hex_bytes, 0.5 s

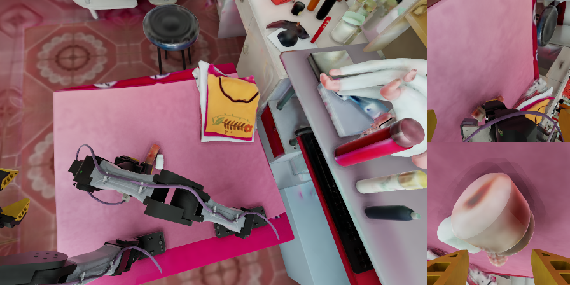R -183 734 152, 32 85 42, -92 18 34, 46. L -449 572 49, 22 65 73, 11 -75 65, 93. Camera 776, 10 94 32, 99 -11 0

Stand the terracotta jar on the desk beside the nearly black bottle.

7FC8058D67F180B808833800800800800800800000
